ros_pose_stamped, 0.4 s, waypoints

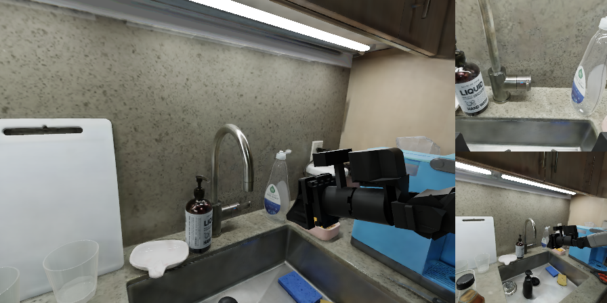R 590 11 155, 95 0 -30, 0 -100 1, 45. Camera 305 397 401, 82 -53 -22, -54 -84 4
pose: {position: {x: 0.5896, y: 0.0111, z: 0.1548}, orientation: {x: 0.805, y: 0.001, z: 0.593, w: 0.003}}
gripper: {position: 0.0445}

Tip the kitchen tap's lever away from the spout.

pose: {position: {x: 0.7278, y: 0.0159, z: 0.1140}, orientation: {x: 0.729, y: -0.002, z: 0.684, w: -0.001}}
gripper: {position: 0.0441}
